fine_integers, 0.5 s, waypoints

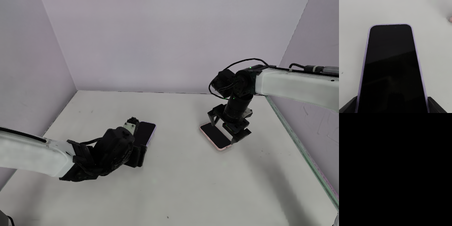R 352 -192 124, 14 4 -99, 82 56 13, 95. L 305 128 89, 77 -25 -59, -31 -95 -1, 76. Camera -91 4 594, 76 0 -66, 2 -100 1
35170,-19150,12351,14129,26844,1479,9460,30474,12753,8893,26495,-4242,13560,7557

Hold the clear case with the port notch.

34314,-18488,12282,14945,27134,1213,9460,30390,12893,8666,26560,-4269,13506,3502
